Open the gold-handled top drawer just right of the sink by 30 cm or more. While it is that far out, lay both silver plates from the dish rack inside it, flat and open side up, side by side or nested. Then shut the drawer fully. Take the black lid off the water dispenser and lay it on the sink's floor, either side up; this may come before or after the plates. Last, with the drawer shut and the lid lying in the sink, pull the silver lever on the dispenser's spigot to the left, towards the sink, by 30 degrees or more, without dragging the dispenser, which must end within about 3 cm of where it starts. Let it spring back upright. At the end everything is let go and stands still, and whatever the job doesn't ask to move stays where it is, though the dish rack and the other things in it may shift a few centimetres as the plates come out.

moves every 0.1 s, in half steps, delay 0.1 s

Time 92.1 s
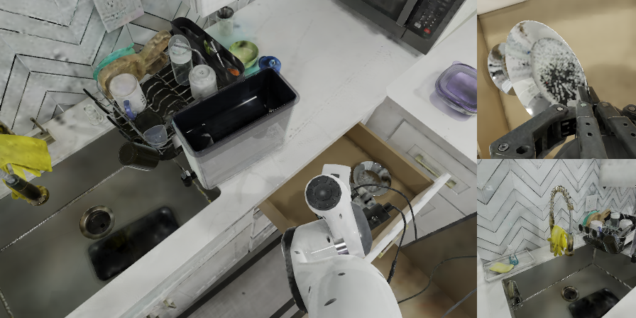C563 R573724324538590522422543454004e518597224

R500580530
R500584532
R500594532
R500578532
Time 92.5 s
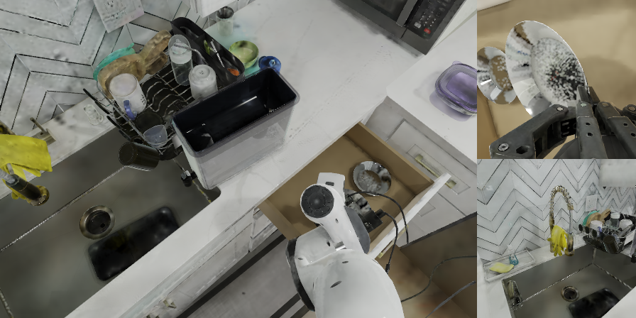C563 R573734323538590522423544454004e521602228

R500578532
R502570532
R500564532
R500558532
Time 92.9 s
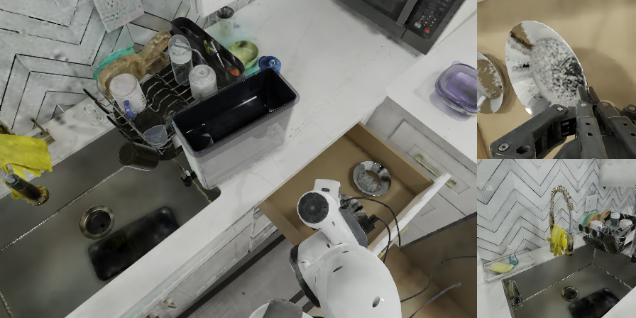C563 R573746324538590521422543454004e524608234

R498550530
R498542530
R499532528
R499528528
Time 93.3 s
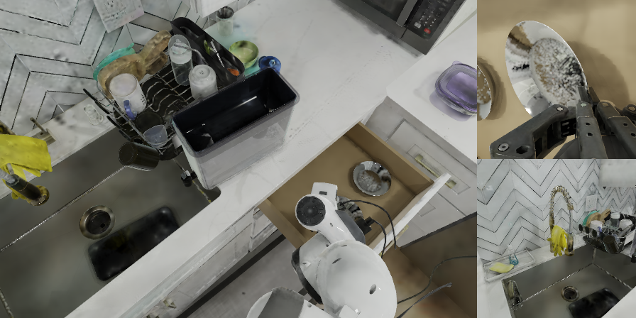C563 R573752324538590521422543454004e526612237

R499526526
R499526526
R497528524
R497526524
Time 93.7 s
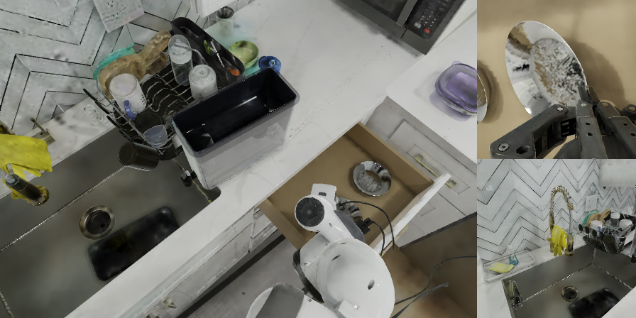C563 R574754325538590522422544455004e526614238

R497522524
R497516524
R497512524502496496540
R495510524502496496540
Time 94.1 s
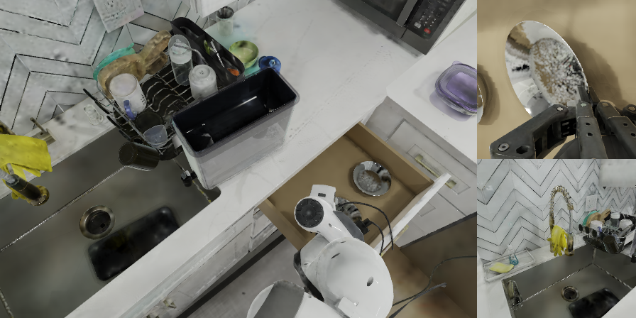C563 R574756325538590522422544455005e526615240

R495510522502496496540
R496510520502498498532
R498508514502500498523
R499506506500500500514
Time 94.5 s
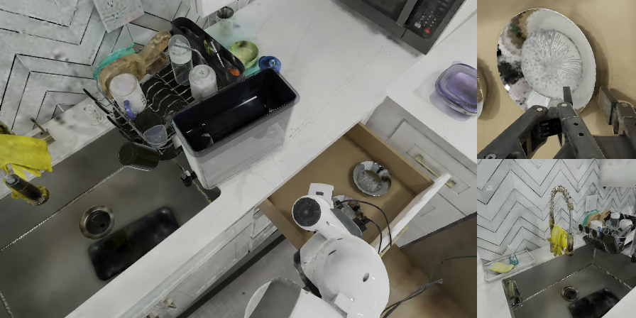C563 R573756327539589523423545454038e526616241

hold
hold
R502498496
R500498496
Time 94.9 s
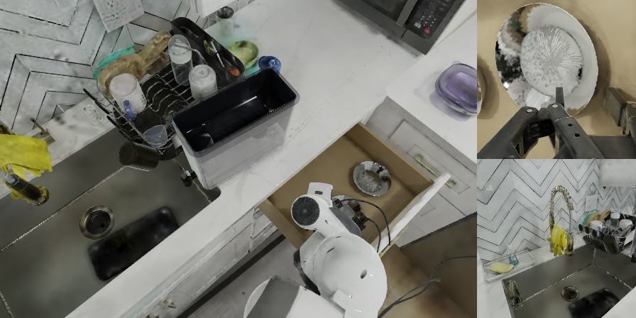C563 R573757328539589523424545454047e526617242

hold
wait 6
R498498498
R496498500
R496498500
